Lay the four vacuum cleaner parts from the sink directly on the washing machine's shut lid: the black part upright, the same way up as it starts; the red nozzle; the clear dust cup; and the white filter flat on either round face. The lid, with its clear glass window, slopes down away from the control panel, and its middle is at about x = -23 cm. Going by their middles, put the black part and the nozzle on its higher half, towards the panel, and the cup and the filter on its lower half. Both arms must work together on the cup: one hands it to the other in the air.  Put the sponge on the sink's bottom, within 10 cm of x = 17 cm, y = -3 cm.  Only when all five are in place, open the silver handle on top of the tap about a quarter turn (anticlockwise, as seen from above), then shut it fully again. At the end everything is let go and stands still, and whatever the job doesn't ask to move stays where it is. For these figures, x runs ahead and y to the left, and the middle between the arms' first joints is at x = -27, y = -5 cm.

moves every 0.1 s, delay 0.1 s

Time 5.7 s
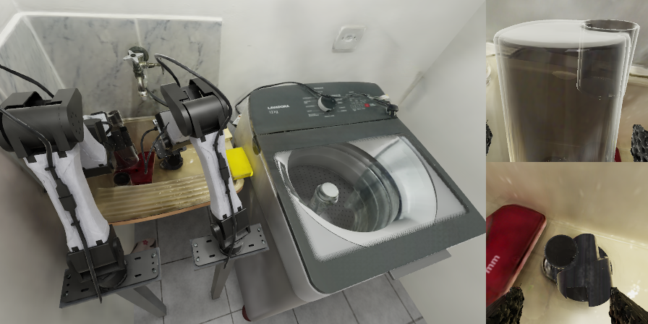C551 R446682398467580550582497558061 L399659392470544585591488539094

R491506511 L498506508
R493505509 L499506505
R493504508 L500506505
R493505508 L499506506
R494505507 L499507505
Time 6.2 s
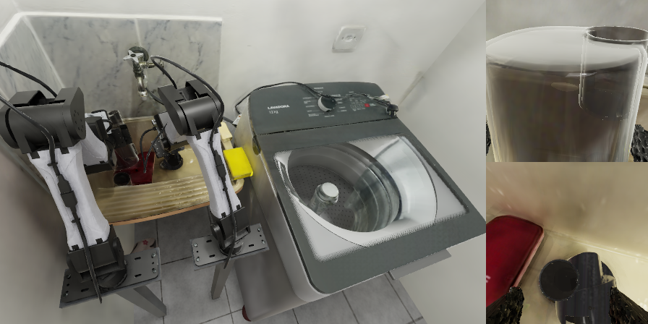C551 R444686402466579551582497558061 L397660395469543585591488539094

R495505506 L500507504
R494505506 L500507504
R494505506 L500507504
R495503505 L501506502
R497501503 L502506500
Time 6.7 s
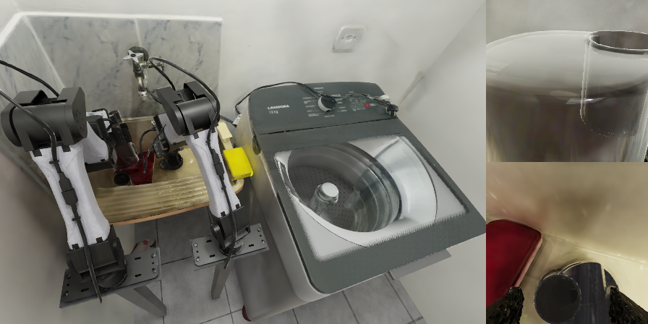C551 R442689404466579551582497557061 L396661398469542585591488539094

R497499502 L502506499
R497499502 L502506499
R497499502 L502506499
R498499501 L502505498
R498499501 L502505498
L501504498
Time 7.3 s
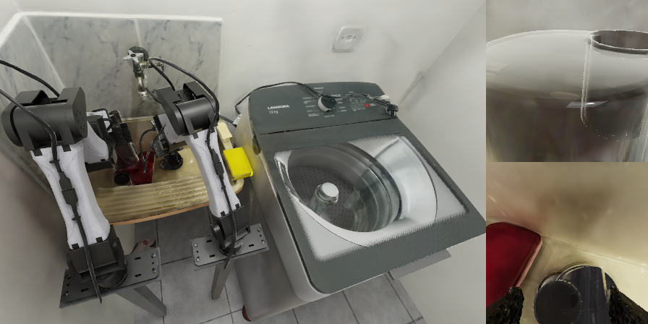C551 R442689405466578552582497557061 L396661398469543585591488539094

L501504498
L500504498
L500503498
L500502499
hold
